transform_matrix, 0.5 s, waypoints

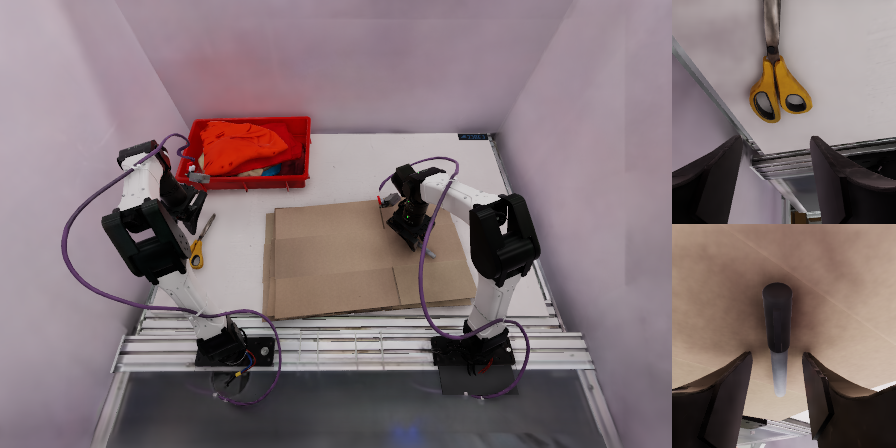R 296 -198 38, -4 -1 -100, 69 -72 -2, 42. L 317 474 110, -2 0 -100, -26 -97 0, 58. Camera -122 25 855, 51 2 -86, 0 -100 -2
right matrix: 0.723 0.690 -0.041 0.296 0.690 -0.724 -0.014 -0.198 -0.039 -0.018 -0.999 0.038; gripper: 0.042
left matrix: 0.967 -0.255 -0.018 0.317 -0.255 -0.967 0.000 0.474 -0.018 0.004 -1.000 0.110; gripper: 0.058

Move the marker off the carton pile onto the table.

right matrix: 0.724 0.690 -0.017 0.302 0.690 -0.724 -0.006 -0.194 -0.017 -0.007 -1.000 0.037
left matrix: 0.967 -0.254 -0.018 0.318 -0.254 -0.967 0.002 0.474 -0.018 0.002 -1.000 0.110
